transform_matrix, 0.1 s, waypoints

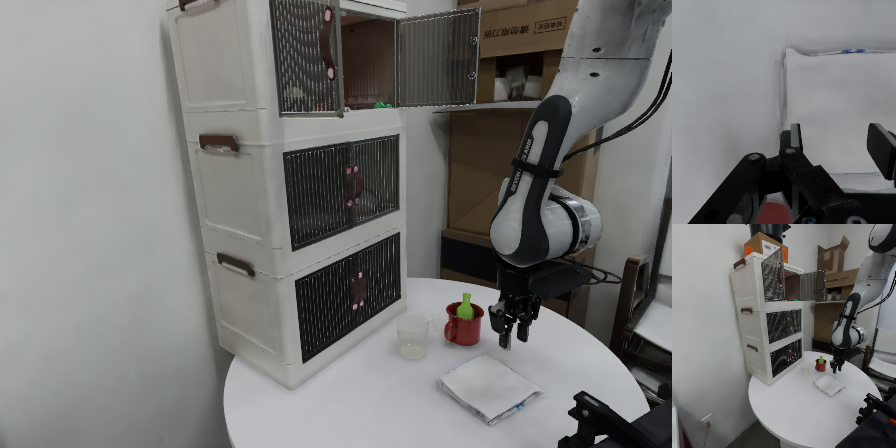R 486 -136 113, -2 -1 -100, -5 100 -1, 50. Camera 1 491 596, 86 -42 -29, -45 -89 -6
matrix: -0.999 -0.049 -0.016 0.486 -0.049 0.999 -0.008 -0.136 0.016 -0.007 -1.000 0.113; gripper: 0.050

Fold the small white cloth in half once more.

matrix: -0.998 -0.059 -0.008 0.494 -0.059 0.998 -0.002 -0.138 0.009 -0.001 -1.000 0.106
